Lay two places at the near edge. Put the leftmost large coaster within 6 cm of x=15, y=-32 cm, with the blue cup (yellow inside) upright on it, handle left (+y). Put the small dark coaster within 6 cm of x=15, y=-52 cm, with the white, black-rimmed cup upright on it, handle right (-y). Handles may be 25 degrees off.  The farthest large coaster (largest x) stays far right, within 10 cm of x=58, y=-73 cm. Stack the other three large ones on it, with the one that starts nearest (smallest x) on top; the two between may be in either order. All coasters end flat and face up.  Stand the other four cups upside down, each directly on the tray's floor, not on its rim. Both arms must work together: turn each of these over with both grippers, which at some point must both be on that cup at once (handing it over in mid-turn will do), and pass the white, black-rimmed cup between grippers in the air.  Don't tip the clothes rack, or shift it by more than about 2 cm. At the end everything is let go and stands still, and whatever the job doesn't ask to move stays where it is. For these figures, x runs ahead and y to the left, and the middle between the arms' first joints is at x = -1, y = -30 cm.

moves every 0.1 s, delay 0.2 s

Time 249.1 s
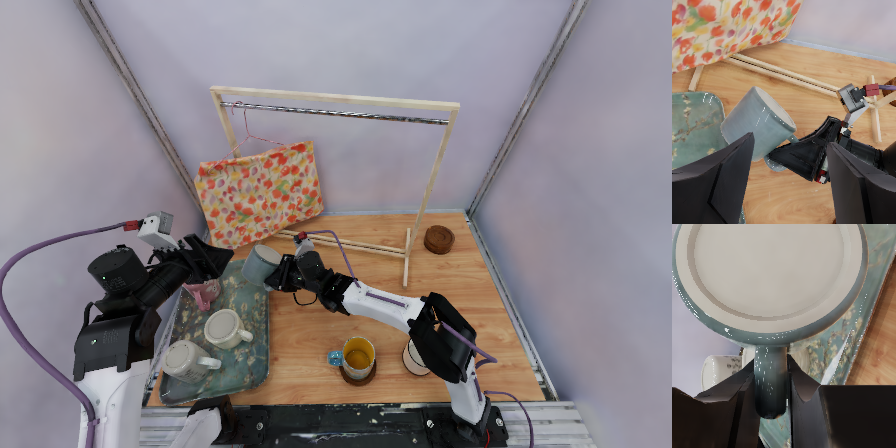C549 R445671350417532547552574542017 L431622337528523593592465481057

R476521506524490483490 L501506498
R477522507524490483490 L500504499
R478524507524491482490 L501502500
R479527506523491481490
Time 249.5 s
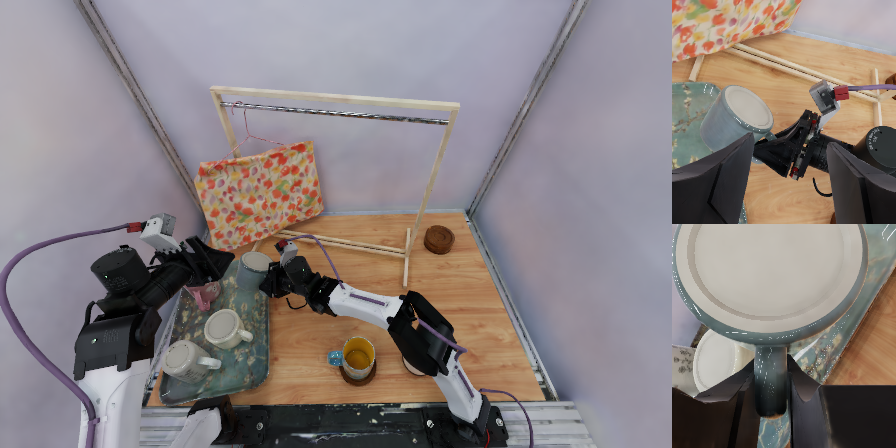C549 R437680350417534544555556562017 L431624337528527592592464482057

R480530506523492480490
R482531506522492480490
R483532505522492481490
R486530505519493482490
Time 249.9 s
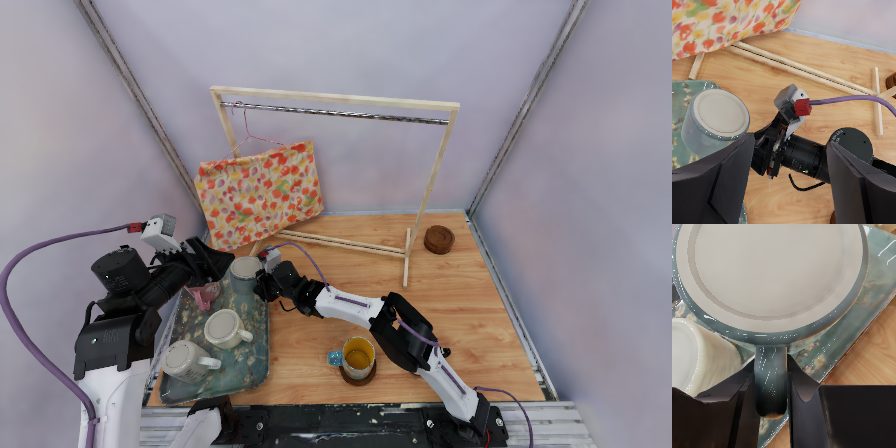C549 R430688351417536542554533577017 L431624336528527592592464482057

R488528504516495485490
R492518503512497488490
R495513503509498491490
R496509503508499493490
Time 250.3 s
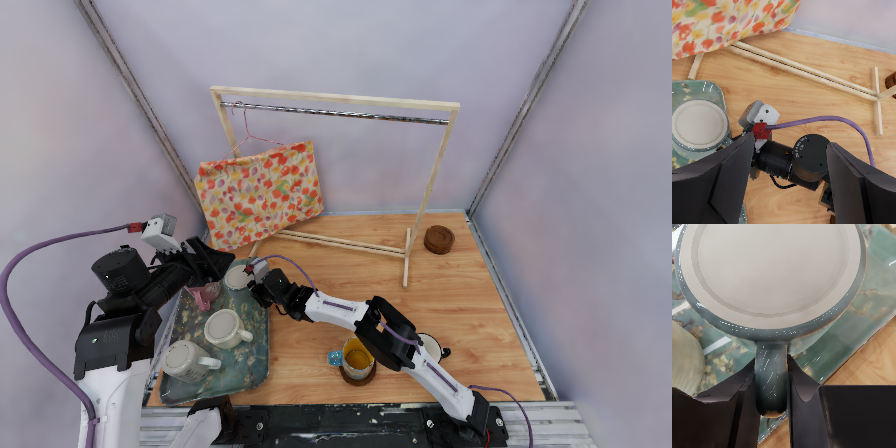C549 R425700352419540542550512586017 L432624336528527592592464482057

R495506503507499495490
R496506502505500496490
R495506501504500498490
R495504500503501499490
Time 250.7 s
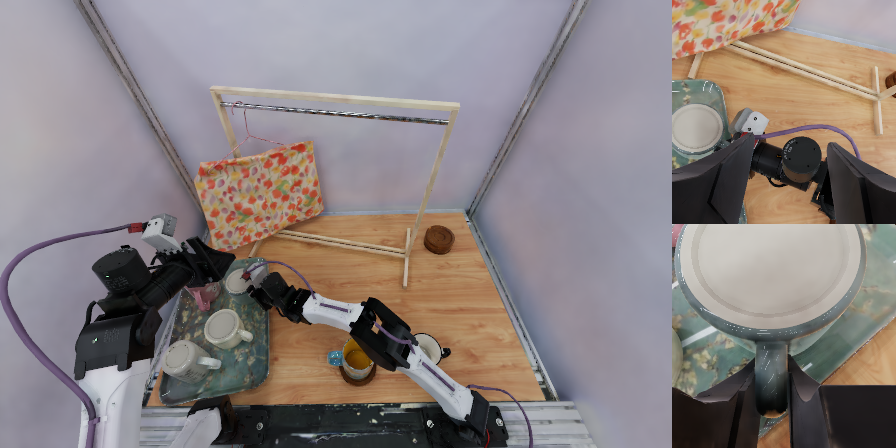C549 R425705352420543542549504587017 L432625336528527592592464482057

R495503500
R496505499
R497508499
R497507498
